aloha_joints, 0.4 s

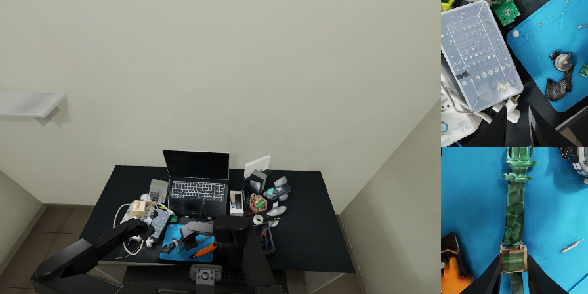R joints -62 -11 106 -58 -54 35 64, 353 148 20, 1 -1 -100, 91 42 1, 24. L joints 55 -73 -82 102 72 -5 -47, 378 354 132, 27 -21 -94, -60 -80 1, 21. Camera -55 -61 1257, 69 5 -72, 5 -100 -2
[0.955, -1.271, -1.439, 1.779, 1.256, -0.080, -0.819, 0.21, -1.088, -0.193, 1.849, -1.008, -0.949, 0.611, 1.109, 0.24]

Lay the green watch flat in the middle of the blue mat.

[0.955, -1.271, -1.439, 1.779, 1.256, -0.080, -0.819, 0.22, -1.085, -0.196, 1.843, -1.001, -0.961, 0.616, 1.108, 0.13]
